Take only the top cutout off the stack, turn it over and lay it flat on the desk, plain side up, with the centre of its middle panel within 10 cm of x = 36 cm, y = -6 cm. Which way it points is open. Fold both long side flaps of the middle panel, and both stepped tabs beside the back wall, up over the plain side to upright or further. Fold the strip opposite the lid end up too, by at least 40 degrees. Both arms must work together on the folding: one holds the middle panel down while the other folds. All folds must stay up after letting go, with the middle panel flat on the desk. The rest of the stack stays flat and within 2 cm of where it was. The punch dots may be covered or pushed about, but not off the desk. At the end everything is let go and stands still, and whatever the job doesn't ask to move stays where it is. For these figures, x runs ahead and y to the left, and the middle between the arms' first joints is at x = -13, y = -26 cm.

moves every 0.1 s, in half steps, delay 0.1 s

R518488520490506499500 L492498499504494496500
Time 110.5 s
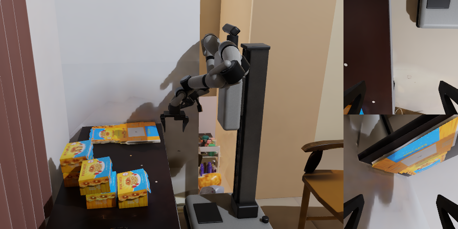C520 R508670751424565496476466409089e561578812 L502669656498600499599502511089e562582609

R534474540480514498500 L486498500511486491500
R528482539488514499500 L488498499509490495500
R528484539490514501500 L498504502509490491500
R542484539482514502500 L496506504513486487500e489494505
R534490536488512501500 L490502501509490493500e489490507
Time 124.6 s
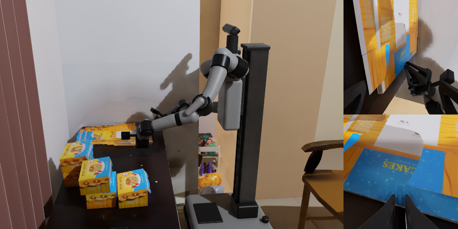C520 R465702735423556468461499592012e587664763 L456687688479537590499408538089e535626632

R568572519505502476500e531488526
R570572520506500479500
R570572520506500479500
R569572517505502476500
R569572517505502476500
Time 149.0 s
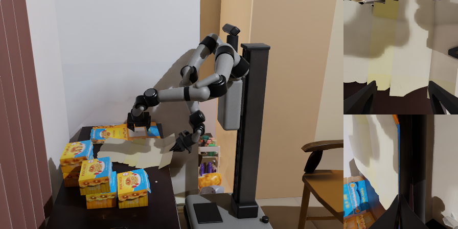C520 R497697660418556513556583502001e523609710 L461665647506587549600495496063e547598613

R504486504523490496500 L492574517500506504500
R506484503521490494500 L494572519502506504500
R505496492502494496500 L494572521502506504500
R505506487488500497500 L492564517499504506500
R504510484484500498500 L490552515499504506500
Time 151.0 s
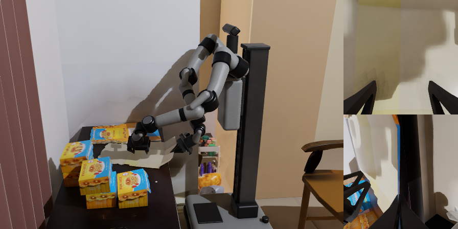C520 R498699659418556511556583494001e522612713 L460697653506586550599499490063e540617622

R503498490498494498500 L496502500
R503498492 L496502498
R503498494
R500498496
hold
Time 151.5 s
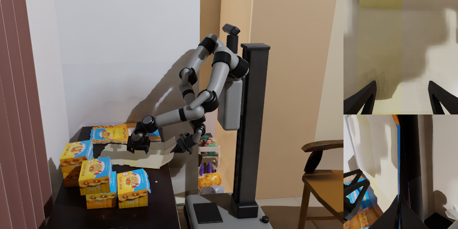C520 R498699658418557509557582494001e522612713 L459697653506587550599499490063e540617622

hold
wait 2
L510520501500498502500
L522538500500496502500
L524542499
L517532496
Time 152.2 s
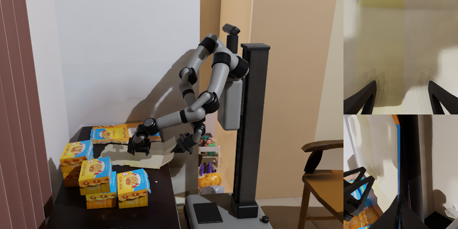C520 R498699658418557509557582494001e522611713 L460701653503586550600501492063e541619623

L506518499
L502512504
L500512504
L502514502
R500496498498500484499 L504512502
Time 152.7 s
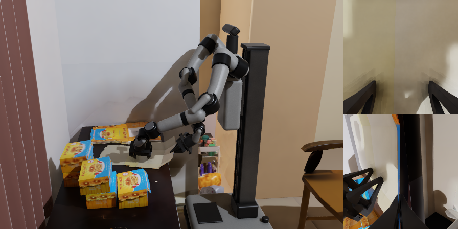C520 R497699658418557509556582495001e521611714 L461704653504587550600501491063e541621623

R496490500497500470499 L506512501
R492486499496500463499 L506512501
R490490503496500463500 L506512501
R490490503496500463500 L506512501
R490490503498500464500 L506512501
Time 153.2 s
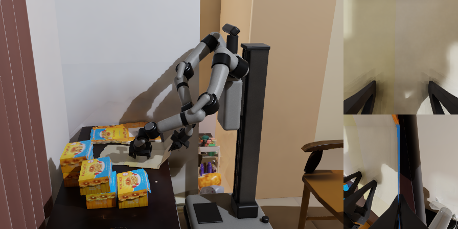C520 R495696658437577507577564492000e517605717 L461704653503587550600501491063e540621624

R494494501498500480500e490500515 L506512501
Re495510510 L506512501
R506504503500500500514 L508512499
R506500501500500500512 L508512499
R512490497500500498518 L508510499
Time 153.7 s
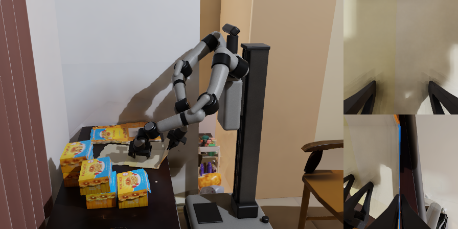C520 R494695658447585506584553491007e515603720 L460704653503586550600502491063e540621624

R510482499500500500511 L508510499
R521460496500500502508 L508510499
R528444501 L508510499
R494438499498508496500 L508510499
R458442499495516489500 L508510499
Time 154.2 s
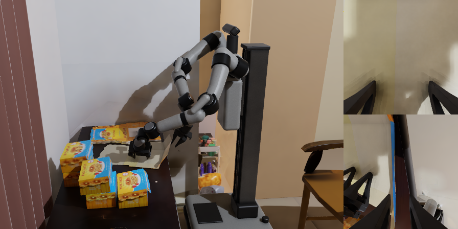C520 R501686656449586505585551491023e514598720 L460704653503586550600502491063e540621624

R437444505495520487500 L508510499
R459466512499514490500 L508510499
R463466506497516488500 L508510499
R460456502498520484500 L508510499
R446446500496524485500 L508510499
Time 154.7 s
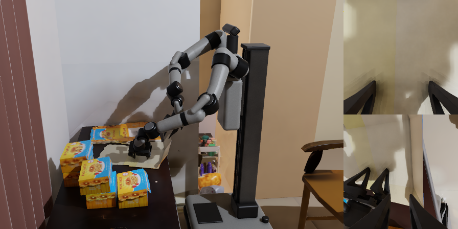C520 R491674656460592508589540477023e512591721 L460704653503586550600502491063e540621624

R456454499498526484500 L508510499
R462458496498530478500e523464456 L508510499
R473464493498534482500e530462447 L508510499
R487470491498534486500 L508510499
R498480496498536486500 L508510499
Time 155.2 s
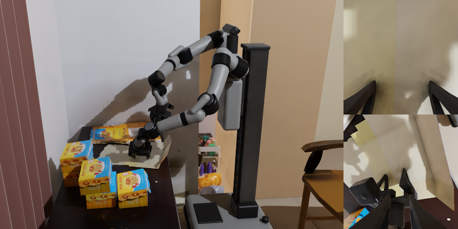C520 R480664656480597514583525450023e516584714 L460704653503586550600502491063e540621624

R499486506499538490500 L508510499
R494494519499538494500 L508510499
R485498529496538496500 L508510499
R469504549492540497500 L508510499
R450512571490542499500 L508510499
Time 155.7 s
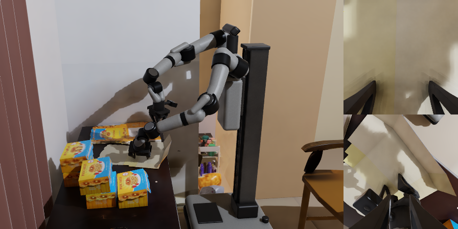C520 R482662657495599514565514425023e518579713 L460704653503586550600502491063e540621624

R448518575488538499500 L508510499
R450520569486534498500 L508510499
R462520554488526499500e475504566 L508510499
R466526553488524499500e479510566 L508510499
R468536553486524498500 L508510499
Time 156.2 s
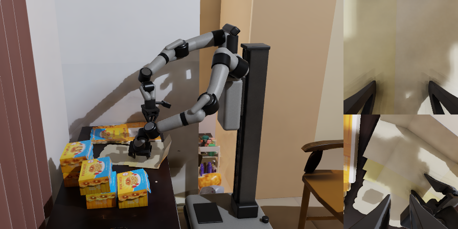C520 R472667672500600504542504409023e511577731 L460704653503586550600502491063e540621624

R469542561486524498500 L508510499
R473548561486526498500 L508510499
R482554554484526498500 L508510499
R489554549486524500500 L508510499
R495558548486524500500 L508510499
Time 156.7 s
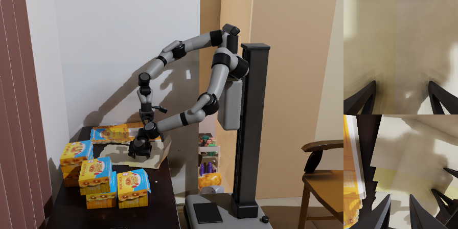C520 R466677684500599490522490403023e508581745 L460704653503586550600502491063e540621624

R499558542484524500500 L508510499
R504558541486522498500 L508510499
R503538528492514499500 L508510499
R502530518494512499500 L508510499
R504528515492512499500 L508510499
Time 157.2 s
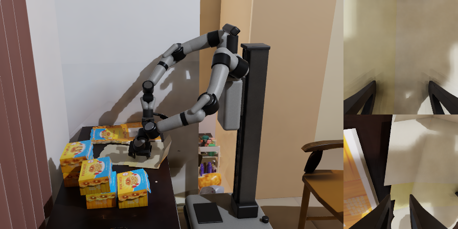C520 R467689692498598479506479402023e508586755 L460704653503586550600502491063e540621624

R506530517492512499500 L508510499
R506528521496510500500 L508510499
R502522514496508500500 L508510499
R501516510496506500500 L508510499
R501514512 L508510499
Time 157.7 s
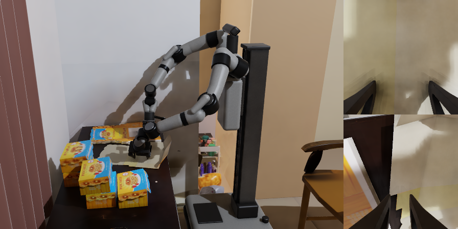C520 R468694694497596474498474404023e508589759 L460704653503586550600502491063e540621624

R501514512498504502500 L508510499
R501514510498506502500e502514518 L508510499
R503516512498506500500e502514518 L508510499
R501514512498506500500 L508510499
R497508510 L508510499
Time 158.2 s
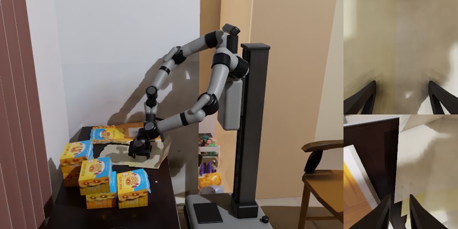C520 R469697695496596471495471404023e509591761 L460704653503586550600502491063e540621624

R498504504 L508510499
R500502504 L508510499
R500502504 L508510499
R498502504 L508510499
R498502504 L508510499
R498502504 L508510499
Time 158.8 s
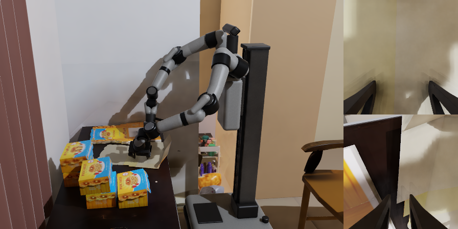C520 R469698696495596471495471404023e509592762 L460704653503586550600502491063e540621624

L508510499
L508510499
L508510499
R484510496498502500500 L508510499
R471520493496506500500 L508510499
R481524490 L508510499
R506522479 L508510499
R513512471494494497500 L508510499
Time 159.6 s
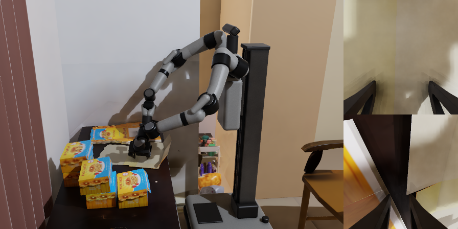C520 R463702698493595471490470405023e508596761 L460704653503586550600502491063e540621624

R511508473492496497500 L508510499
R503494474482498500500 L508510499
R502486466472498501500 L508510499
R502478462464498502500 L508510501
R506474460462498500500 L510510501
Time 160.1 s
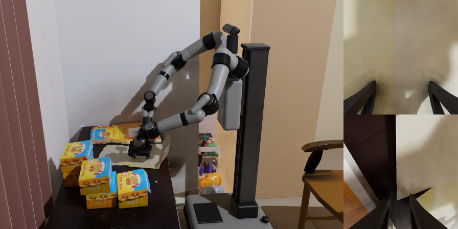C520 R463702694492591458492458410023e508599761 L460704653503587550600502491063e540621624

R508476459478498500500 L510510501
R508472449490498497500 L510510501
R508464430 L510510501
R502458422 L510510501
R502470424 L510510501
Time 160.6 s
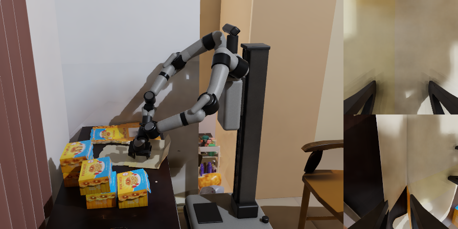C520 R463697685492585447492447416024e508599761 L460704653502587550600502491063e540621624

R500484428 L510510501
R496476479514500502500 L510510501
R497462532528500501500 L510510501
R483478561527502507500e503462530 L510510503
R468510575521508514500e505486533 L510510501
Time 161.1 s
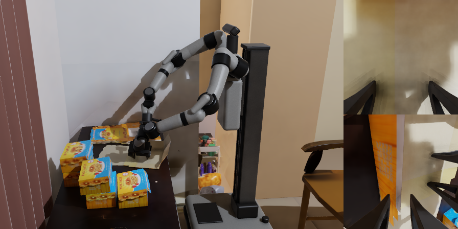C520 R463690678492589455494455411024e507596757 L460704653502587550600502491063e540621624

R483532569517508512500 L510510501
R493546549517504510500 L510508501
R482550532517504512500 L510510501
R487542525513504507500 L510510501
R504530502506502501500 L510510501
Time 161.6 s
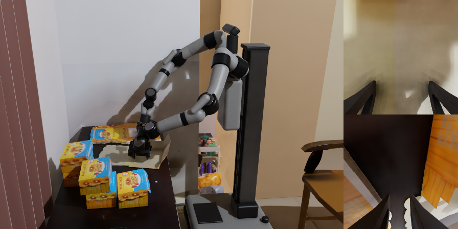C520 R457699694479593470492468406024e508596761 L460704653502587550600502491063e540621624

R502518486 L510510501
R500514478498498500500 L510510501
R501506472494498501500 L510510501
R503494470482498502500 L510510501
R501488470474498501500 L510510501
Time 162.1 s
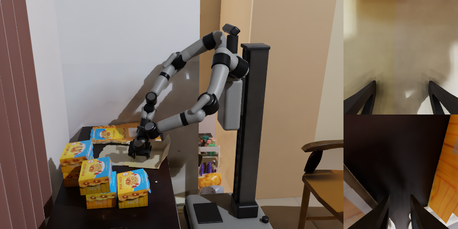C520 R457703692479592468492466406024e508599759 L460704653502587550600502491063e540621624

R499484476470500501500 L510510501
R500484484468502503500 L510510501
R502484480482500500500 L510510501
R501482470 L510510501
R496480463 L510508503
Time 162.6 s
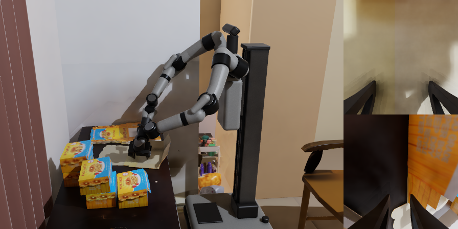C520 R456699686477583449492446416024e509602762 L460704653502587550600502491063e540621624

R500486462e497506488 L510510501
R504492466e499510490 L510510503
R506500483 L510510503
R512504483 L510510501
R508500479 L510510501
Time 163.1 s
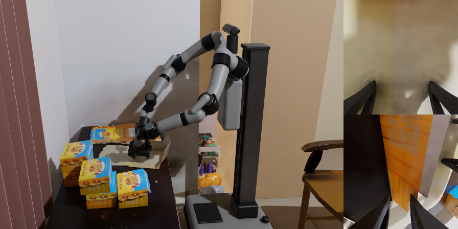C520 R454697681476582449492446416024e508603760 L460704653502587550600502491063e540621624

R507498477 L510508501
R505498476 L510508501
R502500478 L510510501
R504500484 L510510503
R505500488 L510508501
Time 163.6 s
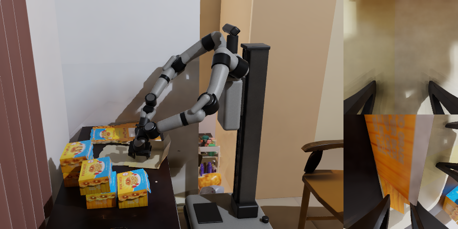C520 R455697678476583449492446416024e508603758 L460704653502587550600502491063e540621624

R507500493 L510510501
R507500493 L510510503
R507500493 L510510501
R505500492 L510508501
R505500492 L510510501
R507498493 L510510501
R504500496 L510510501
